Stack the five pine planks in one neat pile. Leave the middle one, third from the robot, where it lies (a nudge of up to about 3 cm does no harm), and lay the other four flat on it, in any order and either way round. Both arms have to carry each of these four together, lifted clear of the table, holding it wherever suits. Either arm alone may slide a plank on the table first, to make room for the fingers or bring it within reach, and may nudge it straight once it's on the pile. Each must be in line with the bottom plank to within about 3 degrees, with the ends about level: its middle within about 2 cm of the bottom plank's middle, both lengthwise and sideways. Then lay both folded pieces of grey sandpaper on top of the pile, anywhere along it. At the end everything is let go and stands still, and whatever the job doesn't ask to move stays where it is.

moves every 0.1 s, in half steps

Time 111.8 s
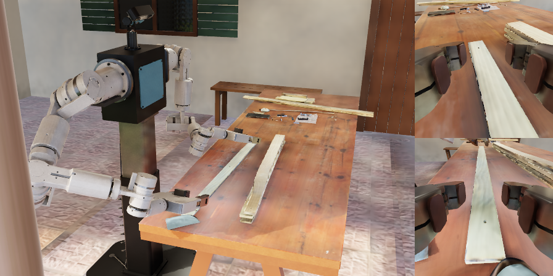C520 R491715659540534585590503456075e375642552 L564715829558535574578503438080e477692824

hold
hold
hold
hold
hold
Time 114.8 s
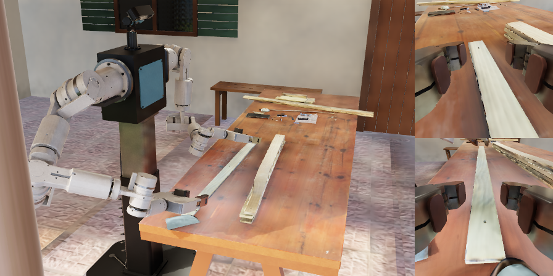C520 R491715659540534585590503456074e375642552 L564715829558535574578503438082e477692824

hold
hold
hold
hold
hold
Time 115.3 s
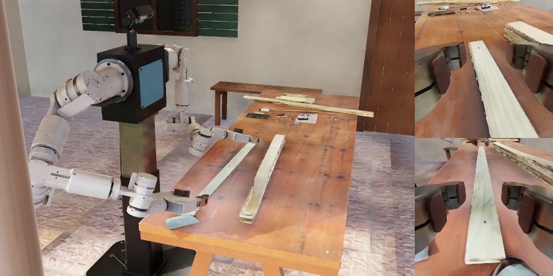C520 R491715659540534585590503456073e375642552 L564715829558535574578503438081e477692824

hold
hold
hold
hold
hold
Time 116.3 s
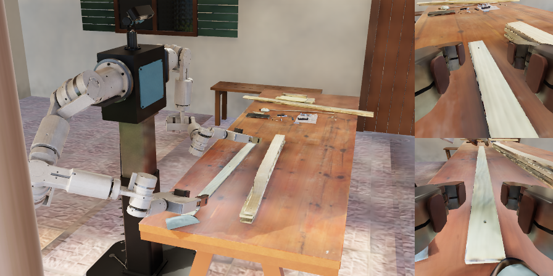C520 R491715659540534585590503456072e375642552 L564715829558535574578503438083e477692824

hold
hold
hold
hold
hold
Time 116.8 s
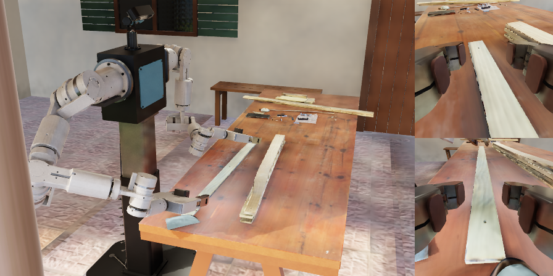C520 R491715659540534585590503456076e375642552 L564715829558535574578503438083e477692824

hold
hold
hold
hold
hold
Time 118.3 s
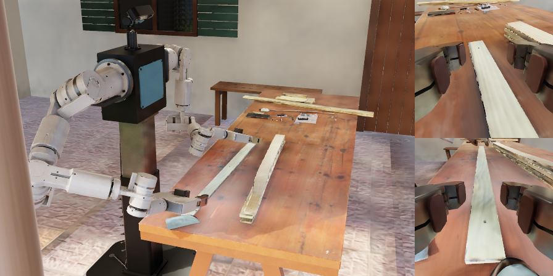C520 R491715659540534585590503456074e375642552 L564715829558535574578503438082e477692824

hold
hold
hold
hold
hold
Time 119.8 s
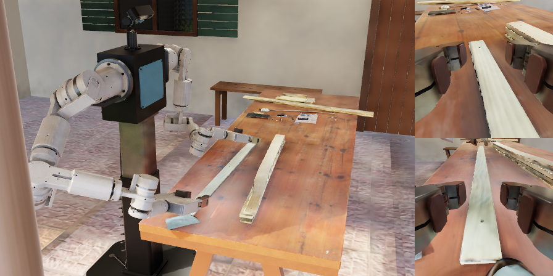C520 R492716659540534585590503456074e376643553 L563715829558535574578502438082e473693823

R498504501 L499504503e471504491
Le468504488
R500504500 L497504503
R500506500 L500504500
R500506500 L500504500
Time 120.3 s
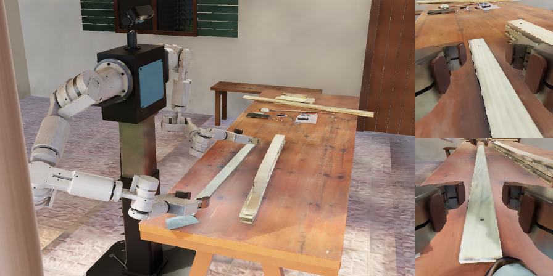C520 R492717659540534585590502456074e376643553 L563717829558535574578502438081e471693823

R500504500 L501504502
hold
R498504501 L500500500e477502489
R498504501 L500502500e474502488
R501504502 L499506503
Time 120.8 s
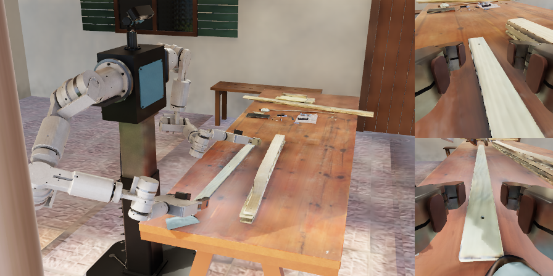C520 R492718659540534585590502456074e376644553 L563718829558535574578502438082e468693822

R500506500 L501504502
hold
L500502500
L500504500
R500502500 L502504499
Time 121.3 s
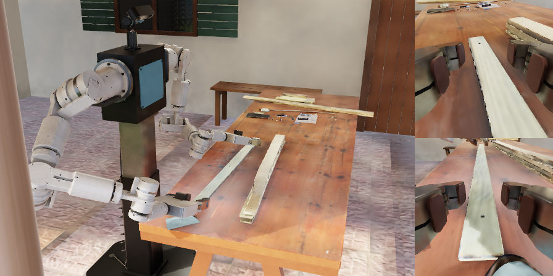C520 R492718659540534585590502456072e376644553 L563718829558535574578502438083e468693822

L502504499
hold
R500502500 L500502500
R500504500
R500504500 L500502500
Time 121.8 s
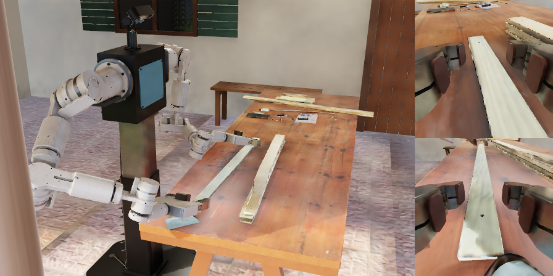C520 R492719658540534585590502456076e377644553 L564719829558535574578502438083e468693822

R500504500 L500504500
hold
R500504500 L500502500
L502504499
R500502500
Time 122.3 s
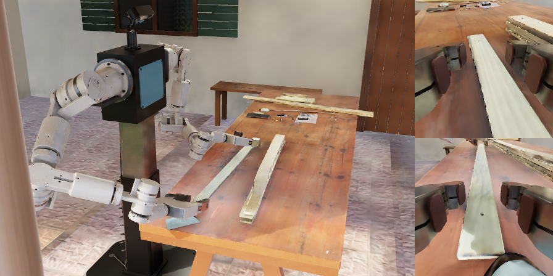C520 R492719659540534585590502456074e377645553 L563720829558535574578502438082e468694822

R500504500 L500502500
R501504502 L500502500
R500504500 L500504500
R500500500 L500500500
L500500500
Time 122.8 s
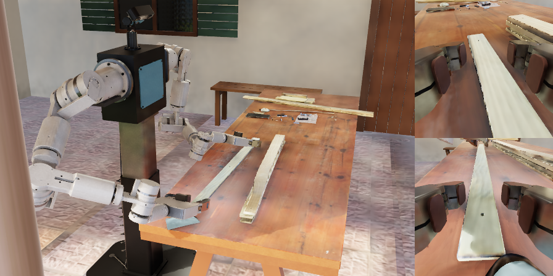C520 R492720659540533585590503456074e377645554 L563720829558535574578502438083e467694822

R499500498 L500500500
R499498498 L502498499
L502498499
R500500500500500500483 L502498499500500500473
R499502498500500500483 L500498500500500500473
R500502500500500500496 L501498502500500500496
hold
R501500504500500500506 L503498503
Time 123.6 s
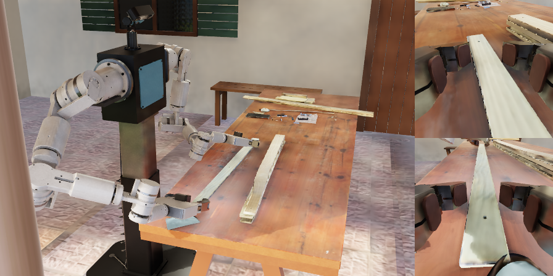C520 R491720659540533585590503457046e377645554 L563720830558535574578503438046e467694822

R502500506 L504500505500500500496
R505500513 L505500513
R509500518500500500508 L507500519500500500510
R509500524 L511500524
R510500528500500500506 L512498527
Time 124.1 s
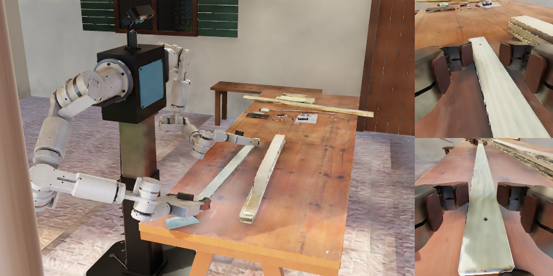C520 R494720662541534585590503456043e378646554 L565720834557535574578502438043e468693825

R509500524500500500505 L510498526502500499509
R500500500500500500505 L500500500
R500500500500500500505 L500500500
R509508501498502501505 L503500508500500500505
L501500502500500500506
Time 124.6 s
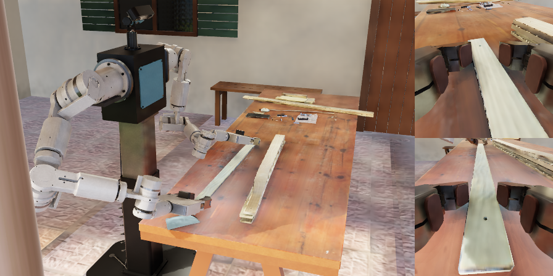C520 R494720664540534585590503456044e379646554 L566720836557535574579503438041e468693827

R500500500500500500505
R500502500500500500505
R500502500500500500505
R500500500500500500464 L501500502500500500463
R500500500500500500464 L501502502500500500463
R500500500500500500480 L500504500500500500479
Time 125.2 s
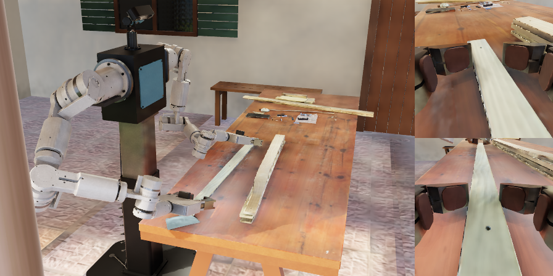C520 R494720664540534585590503456015e379646554 L566720836557535574578502438015e468693827

R498502501500500500492 L500504500500500500492
R500504500500500500492 L500504500500500500492
R502504499500500500492 L500506500500500500492
L500504500
R500502500
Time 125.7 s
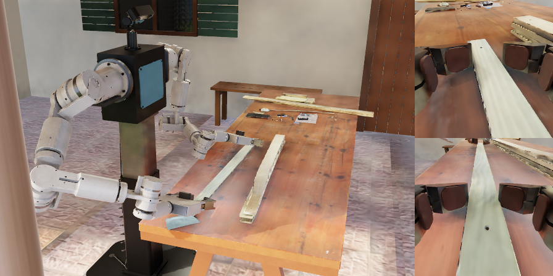C520 R495721664540534585590502456015e380647554 L566721836558535574579502438015e467693827

R503494508 L503494508
R503486514 L506486515
R506478515 L506478515
R507470514 L507470514
R503474509 L505474509
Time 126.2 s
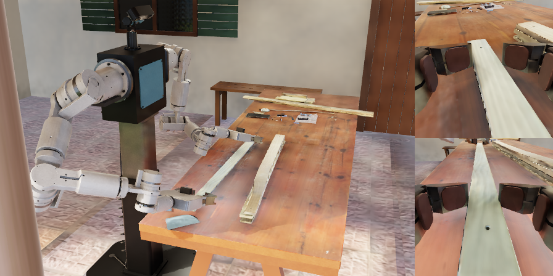C520 R496716667540534585590503456016e380645553 L567717840557535574579503438015e468693829

R501482504 L501482504
R500492500 L501492502
hold
hold
hold
R511494496 L508492499
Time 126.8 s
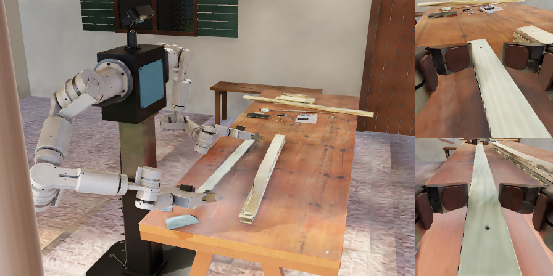C520 R496714668540534585590503456016e382644553 L567715840557535574579503438015e470693829

R523484494 L518484498
R549470488500498500492 L534470494500498500492
R568460483500496500492 L548460491500496500492
R588466478499494498492 L562466488499494498491
R602476477499494498492 L569476485
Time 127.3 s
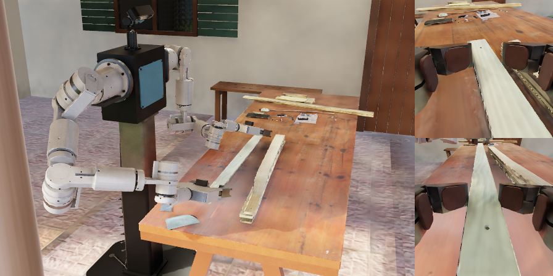C520 R513706663537534586591504459016e396645554 L579707837555535576580503440015e481691823

R612490475499496498492 L574488486499494498492
R616494474501496497492 L577496484500494500492
R612496480502494499492 L577498484498494501492
R609498483500494500492e634488551 L575498485500494500492e566470465
R586502490e610486551 L558506489e551474477
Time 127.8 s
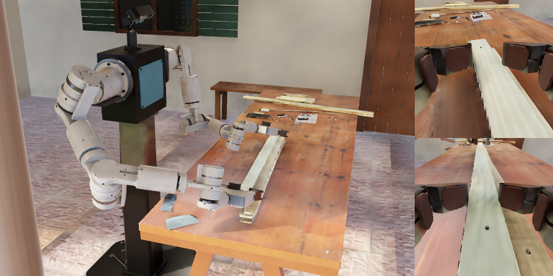C520 R541707656534535588593503463016e426646563 L599707833552535578583502444015e495686813

R566512488500498500492 L544510492500498500492
R535510496 L523510494
R517510500 L509508497
R504506500 L502506499
hold
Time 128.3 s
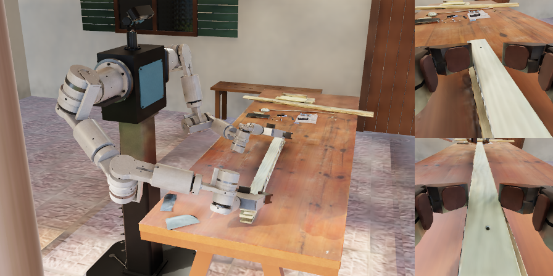C520 R548709655533535588593503464016e436645570 L603709833551535579583503445015e499683811

hold
hold
R500496500500498500540 L502496499500498500540
R500492500500498500540 L502492499500498500540
R502484499499500498540 L500486500499500498540
R500482500500500500534 L500482500499500498533
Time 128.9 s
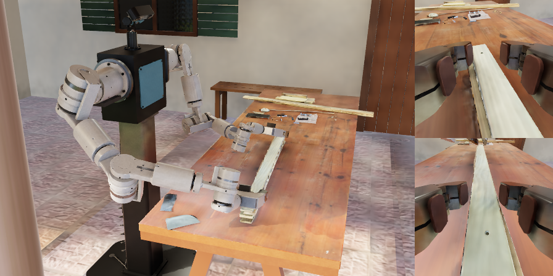C520 R548707655532535588594503465071e435645569 L603708832550535579584503445069e501682809

R488484496502500499525 L503482490497502514524
R479488489501502497507 L506484481492506531506
R443492474505508496505e403526457 L514470463484512555500
R413490460509512495500e358532446 L517460449478516579500
R392494450512516491508 L516460441476528573500e611398465
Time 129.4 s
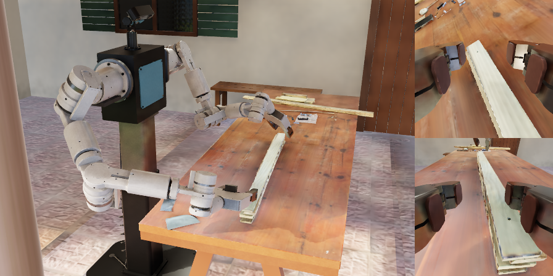C520 R534703649539528587591501459089e415648561 L605701823534565568566535433083e517669802

R382508446514520491508 L515464437472542564500e590410495
R376522448512520493500 L506478440471562555500
R379528444511518494506 L499488441468574546500
R378538447509518497500 L494494443465578545500
R380544446508520497500 L494492444465578545500
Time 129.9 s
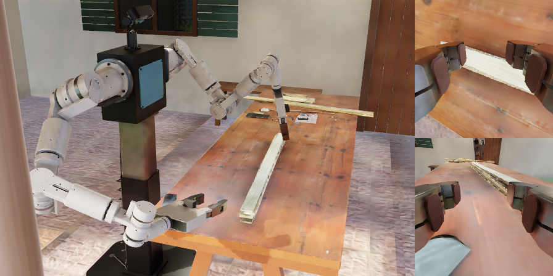C520 R504708634557515581582498443093e372649558 L604699806522594525489528405083e532655807

R386538452508528499500 L493492441464576541500
R395534458508538504500e344472539 L489492440465576538500
R411524467505554507500e318456567 L464498443462574523500
R420520474503568509500 L445496444453570507500e491522563
R438510487505554509500 L429502445443572496500e466556568
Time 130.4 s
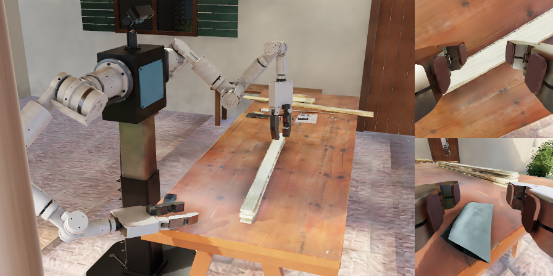C520 R482713624587514548548501413093e331642573 L594697789502597478423487438081e537649820

R453508500507536508500e399490608 L417504448438574489500
R482502496501518504500 L415506448438570487500
R495498498 L412508447436572488500
Re492514524 L411510443441564490500
Re488518532 L414508440448554492500
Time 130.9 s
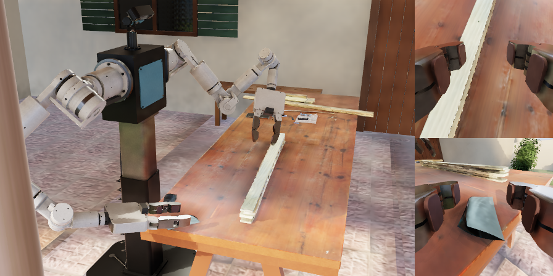C520 R478714623591516537537503407094e319641587 L571698774481570432402485511081e525663831

L417512432464534494500
L418516424477516500500
L453510453487508500500
Re494512524 L488504490
Re493512522
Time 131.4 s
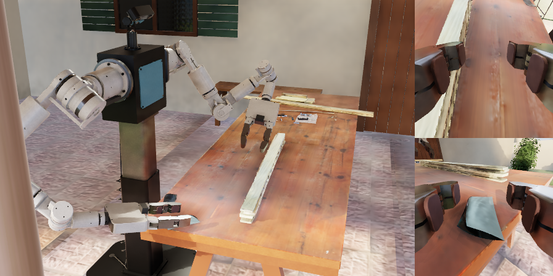C520 R479714623591516537537503407094e318643590 L557701762472559424404488527082e518670828

hold
hold
hold
hold
hold
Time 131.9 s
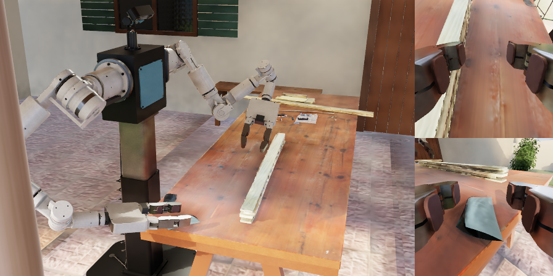C520 R479714623592516537537503407094e318643591 L557701762472559424404488527084e518670828

hold
hold
R499498503 L463506464492500503500
R498498505502502499500 L427512429484502504500
Re490514531 L414516419482504502500
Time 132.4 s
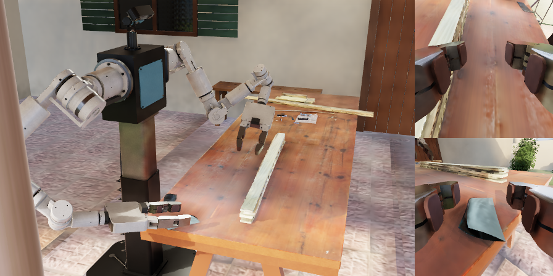C520 R478714623592515537536504407094e317643592 L549702753471553421405489528081e510676822

Re492514531 L413518415484504502500
L418516415484504502500
L415516414484504502500
L414516412482504502500
Re496508518 L415516414481504501500
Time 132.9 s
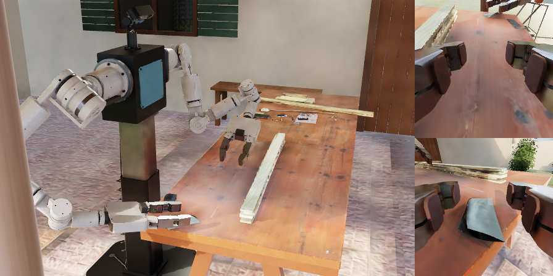C520 R478713623592515536536504407094e316645596 L527705730468539414405494532081e487686808

Re496510518 L416516416484504502500
L414516417484504504500
L415514414484504502500e408518498
L413514415484504502500e410518516
L410518418484506502500
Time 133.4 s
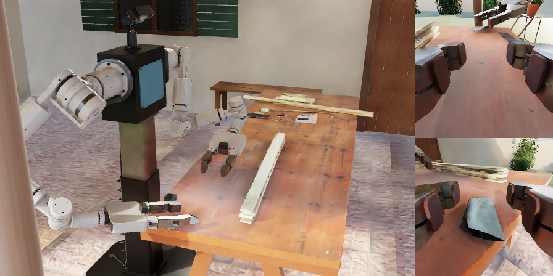C520 R478713623592515536536503407094e316646597 L506709707465525410407499536081e464689803

L410518418484504502500
L416514422486502503500e429502509
L418512428486504503500e439506527
L420514440492504501500
L422510450
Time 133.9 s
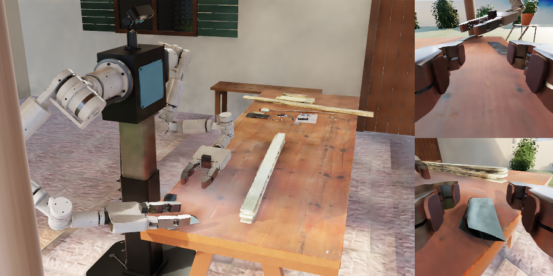C520 R478713623592515536536503407094e316646598 L485713688463515408407502538083e447689802

L427504452e443498523
L430502454e449502540
L425506459
L428508461
L450504469e475500531
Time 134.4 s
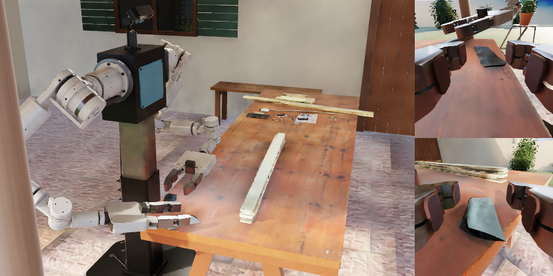C520 R478713623592515536536503407094e316646598 L468715676463515408407502538082e434687805

L467500480e495510549
L476502494
L492502501
hold
hold
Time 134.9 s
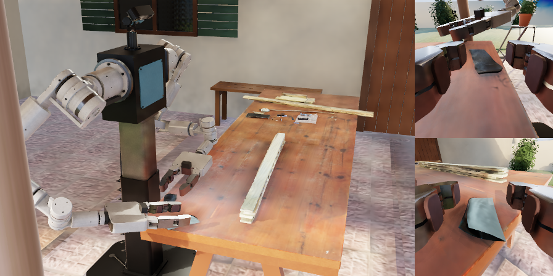C520 R478713623592515536536503407094e316646598 L465714674463515408408503538081e433688810

hold
hold
hold
hold
hold
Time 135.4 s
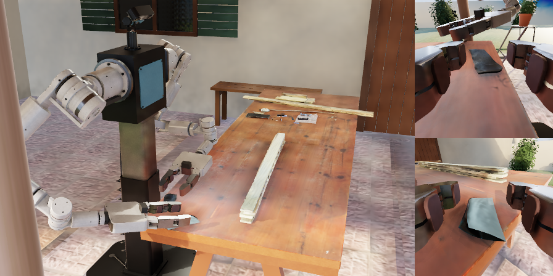C520 R478713623592515536536503407094e316646598 L464714674463515408408503538081e433688810

hold
hold
hold
hold
hold
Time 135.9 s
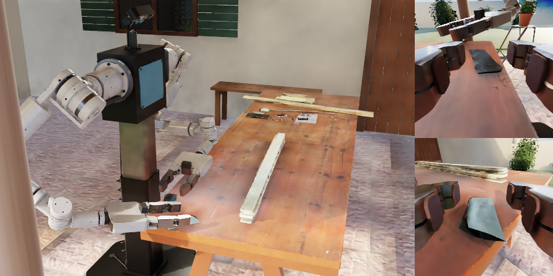C520 R478713623592515536536503407094e316646598 L464714674463515408408503538082e433688810

hold
hold
hold
hold
hold
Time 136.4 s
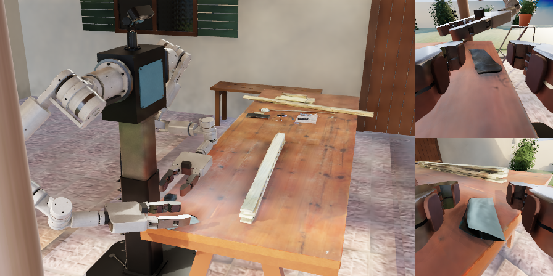C520 R478713623592515536536503407094e316646598 L464714674463515408408503538083e433688810

hold
hold
hold
hold
hold
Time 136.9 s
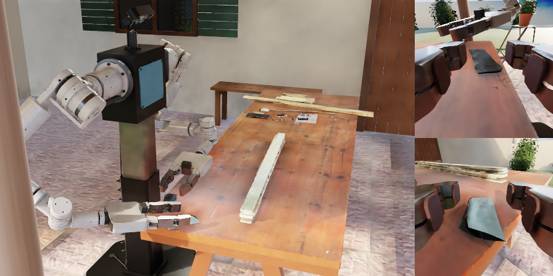C520 R478713623592515536536503407094e316646598 L464714674463515408408503538079e433688810

hold
hold
hold
hold
hold
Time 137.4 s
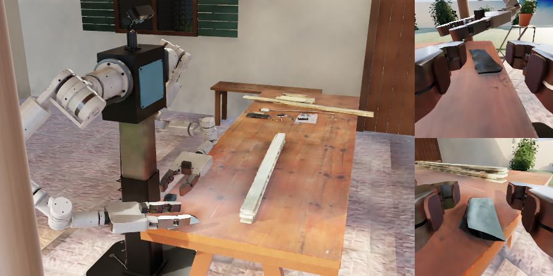C520 R478713623592515536536503407094e316646598 L465714674463515408408503538081e433688810

hold
hold
hold
hold
hold
